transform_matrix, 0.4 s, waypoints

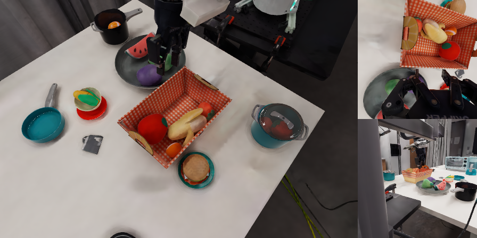R 533 -108 149, 30 9 -95, 95 -3 30, 60. Camera 811 119 550, -37 -26 -89, -56 83 0
matrix: -0.002 0.953 0.302 0.533 0.995 -0.027 0.095 -0.108 0.099 0.301 -0.949 0.149; gripper: 0.060

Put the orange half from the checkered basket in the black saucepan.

matrix: 0.255 0.930 0.263 0.655 0.944 -0.299 0.142 -0.010 0.211 0.212 -0.954 0.135
